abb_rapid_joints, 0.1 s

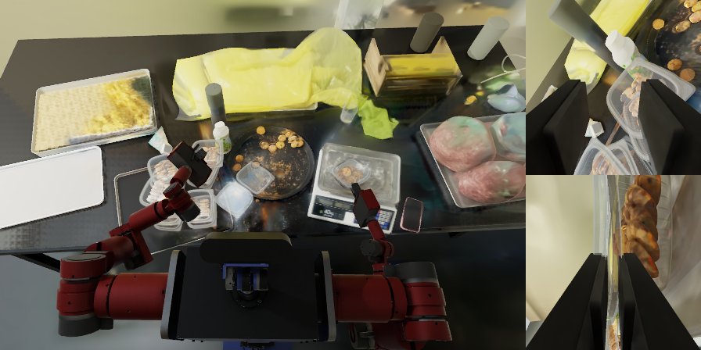R joints 91 -93 87 95 34 -17 -128, 465 -399 157, 96 24 -14, -13 -3 -99, 6. L joints -115 -86 154 -114 24 89 -9, 542 215 295, 84 -12 -53, -47 -65 -60, 31. Camera -106 -25 1313, 47 0 -88, 1 -100 0
T_ROB_R: MoveAbsJ [90.7,-93.3,86.5,95.0,34.4,-17.4,-127.9], vmax, fine, tool0;
T_ROB_R: g_MoveTo 6.0;
T_ROB_L: MoveAbsJ [-115.5,-86.4,154.4,-114.3,23.9,89.3,-9.2], vmax, fine, tool0;
T_ROB_L: g_MoveTo 30.9;

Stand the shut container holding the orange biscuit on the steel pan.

T_ROB_R: MoveAbsJ [90.7,-93.4,86.5,95.0,34.3,-17.4,-127.8], vmax, fine, tool0;
T_ROB_R: g_MoveTo 25.7;
T_ROB_L: g_MoveTo 29.1;
